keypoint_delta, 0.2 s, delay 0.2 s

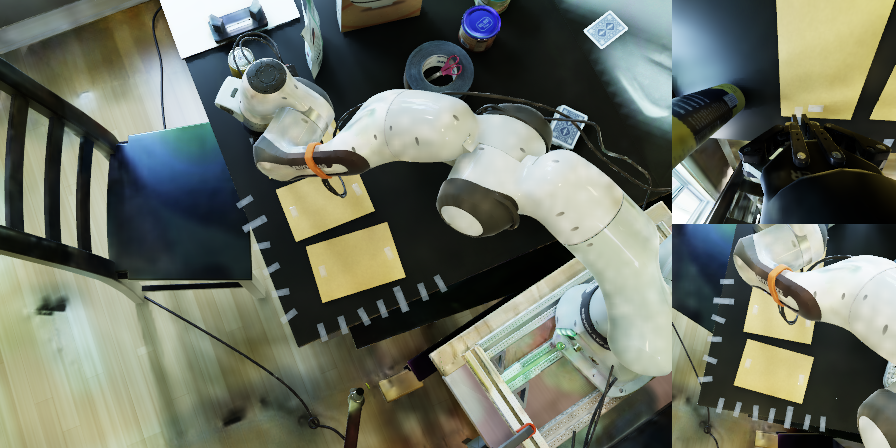R -199 1354 547, -19 98 7, 38 13 -91, 13. Camera 1383, -1 97 25, 100 1 0

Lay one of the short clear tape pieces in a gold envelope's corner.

R517505510495497504489497522
